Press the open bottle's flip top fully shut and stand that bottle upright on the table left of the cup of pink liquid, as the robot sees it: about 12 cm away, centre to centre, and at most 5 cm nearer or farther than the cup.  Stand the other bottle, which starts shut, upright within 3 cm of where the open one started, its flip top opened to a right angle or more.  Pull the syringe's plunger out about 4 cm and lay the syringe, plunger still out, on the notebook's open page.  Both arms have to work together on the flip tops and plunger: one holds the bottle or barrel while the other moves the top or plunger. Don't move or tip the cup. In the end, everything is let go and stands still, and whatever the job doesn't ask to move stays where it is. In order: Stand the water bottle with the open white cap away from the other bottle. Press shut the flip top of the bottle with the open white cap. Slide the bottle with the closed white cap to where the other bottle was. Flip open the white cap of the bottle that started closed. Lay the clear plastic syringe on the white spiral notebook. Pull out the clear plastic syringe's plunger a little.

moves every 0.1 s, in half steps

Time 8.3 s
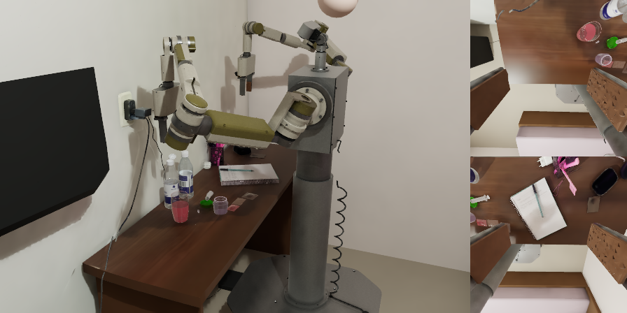C520 R515614792498600502536499593084 L447616616500600500536500593084

R485508480495510498500 L497518514503504503500
R468520459488520496500 L496538528506508504500
R449534434480532493491 L495564547509510507500
R434544412475544491491 L493586563511514511500
R429548406475546491491 L494592565511518511500
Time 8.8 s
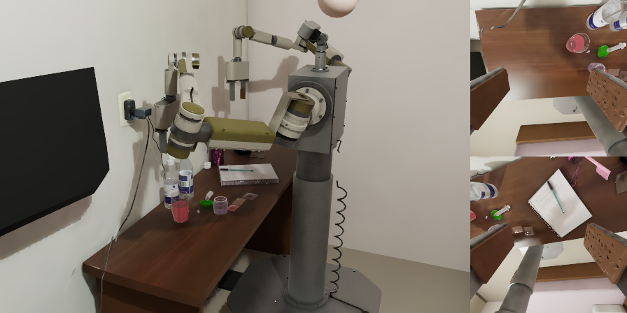C520 R503620777500599486563510577074 L444630629492599510544495590084

R430548403474546489493 L490594567513518510500
R430548403472548490492 L493596568513516510500
R430550401472548490493 L494598569513516510500
R431550405474546489491 L496596569513516510500
R430550403474546489493 L496596569513516510500
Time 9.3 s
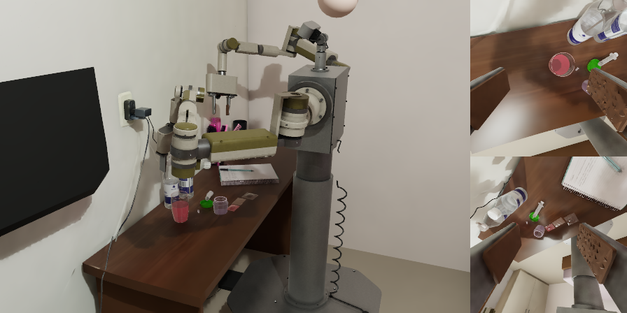C520 R483632751496592462592519536060 L440655649484595525557488581084

R430548403472546490492 L496598569513518510500
R433548404473548492493 L496598569511518511500
R431550405472548490491 L496596571517520515500
R431550405474546489493 L496592571521522520500
R432550402474548489491 L499576556527524528500
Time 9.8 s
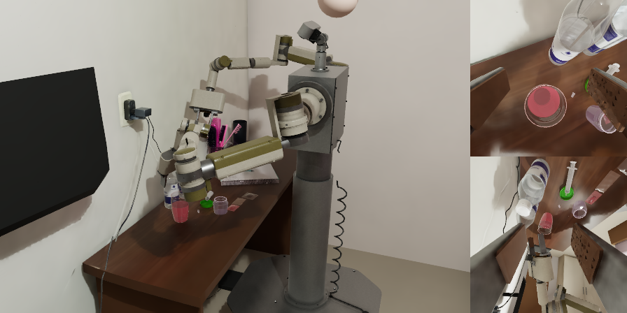C520 R463643726481581445598513485045 L438678670475585547574486566084

R431550401473548492493 L504558548533526534500
R439546415475542493493 L508536525534526536500
R450544421479536491494 L509514511536524535500
R464532443484524493500 L507504497531520533500
R478522462490514497500 L506500489525516531500
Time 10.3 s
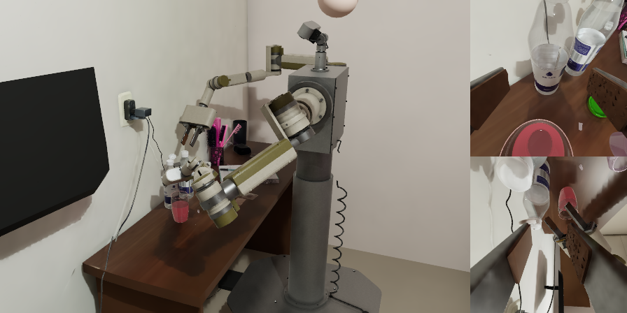C520 R449652707466572439588501452036 L440682678466553578590494543084

R488512481495508498500 L504500490518512523500
R500506494 L503500490509510518500
R500504496 L498500494505504507500
R498504496 L496504495
L498500496
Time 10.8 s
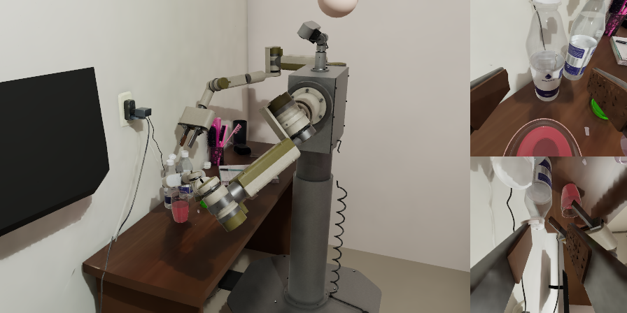C520 R448653706465571439586500450036 L440682677466543583592499538084

hold
hold
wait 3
L493506516
L485510532
L481514549
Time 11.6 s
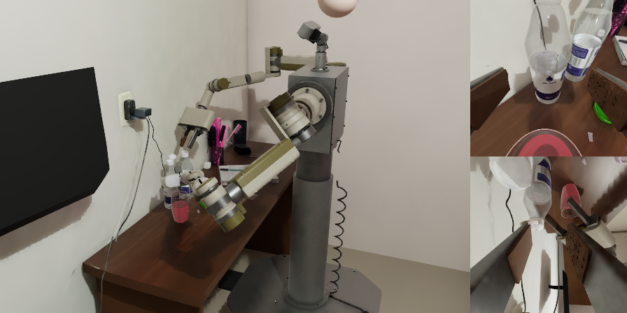C520 R448653706465571439586500450036 L438684681466544583592499539084

L477518559
L477518561
L477516559
L483512544
L491506530
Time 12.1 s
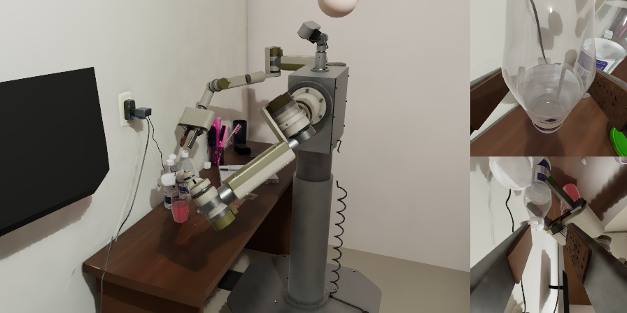C520 R448653706465571439586500450036 L432688694466544583592499539084

L495502515500500500460
L498500505500500500460
L500500500500500500460
L500500500500500500460
L500500500500500500460
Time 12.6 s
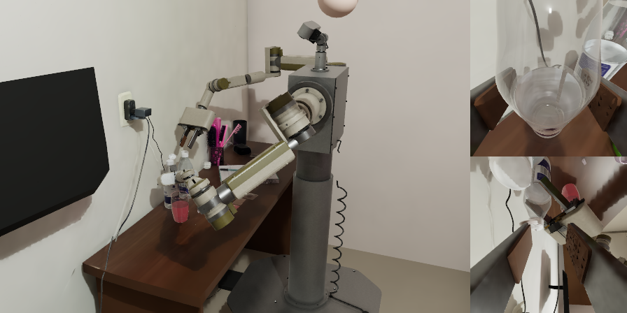C520 R448653706465571439586500450036 L432688696466544583592499538066

L503478497
L506454493
L522442474
L536438457
L531458464
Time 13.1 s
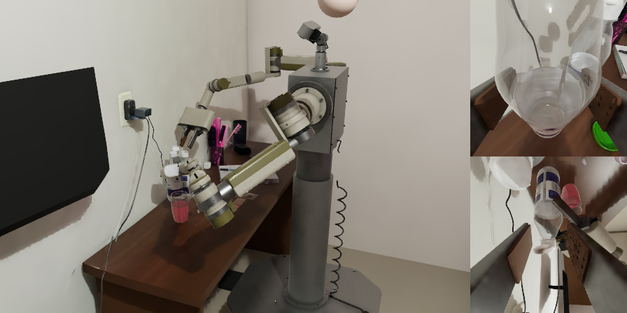C520 R448653706465571439586500450036 L437677690466544583592499539066

L519474473
L510488487
L501498497
hold
hold
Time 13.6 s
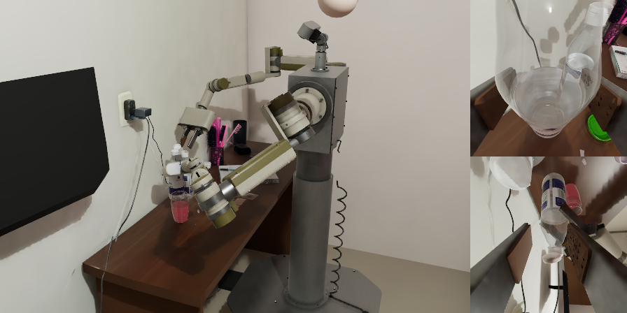C520 R448653706465571439586500450036 L438675687465544583592499539066

R492500486500500500464
R484502472500500500464
R480502463500500500486
R479498459
R486486467
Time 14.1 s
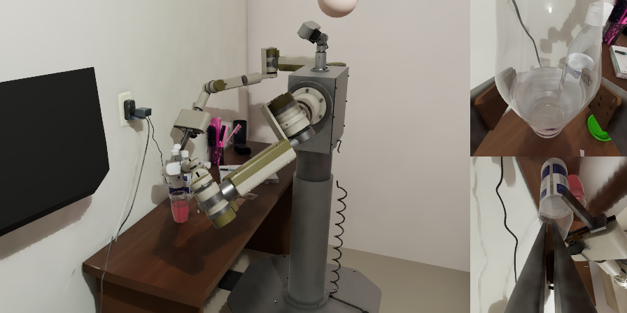C520 R444653698465571439586500450000 L438675687465544583592499539066

R494474474
R493472477
R494474474
R492478471
R490482470
